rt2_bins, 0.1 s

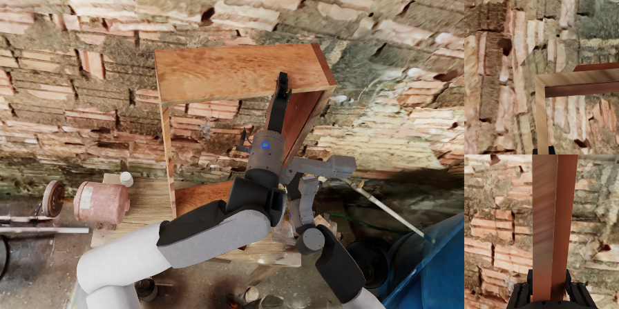R 615 -116 316, 99 16 0, 16 -99 1, 39. L 586 -7 695, 96 -28 0, 1 4 -100, 14. Camera 158 180 1179, 47 -14 -87, -6 -99 13

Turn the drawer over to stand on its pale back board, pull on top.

0 128 128 134 128 128 128 255 128 128 134 128 128 128 255
